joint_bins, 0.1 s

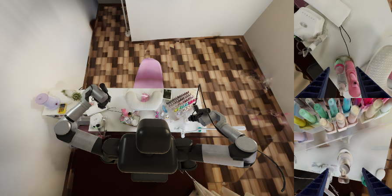R joints -42 -121 62 -129 -93 37 -73, 272 -402 184, 29 6 -95, 22 -98 0, 67. L joints -77 94 -59 -109 96 90 -9, 355 358 278, 9 15 -98, 87 -50 1, 55. Camera 26 -4 1234, 38 2 -92, 2 -100 -1

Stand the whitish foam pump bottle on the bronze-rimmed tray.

131 135 131 131 139 125 135 169 128 128 128 128 128 128 128 138
